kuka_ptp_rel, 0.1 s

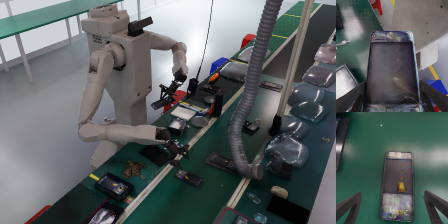R joints -9 -39 28 103 -65 -41 -35, 607 -251 93, 68 5 -73, 5 -100 -3, 89. L joints 1 66 -35 -137 1 24 73, 211 126 190, -34 -49 -80, -88 47 9, 75. Camera 1213 -1355 1318, -45 69 -56, 84 55 0

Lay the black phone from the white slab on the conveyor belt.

R: PTP_REL {A1 1.19, A2 -1.18, A3 -0.48, A4 2.33, A5 -0.33, A6 -0.13, A7 0.22}
R: GRIP(89.6)
L: PTP_REL {A1 -0.03, A2 -0.60, A3 -0.23, A4 -0.01, A5 -0.13, A6 0.70, A7 -0.36}
L: GRIP(53.9)
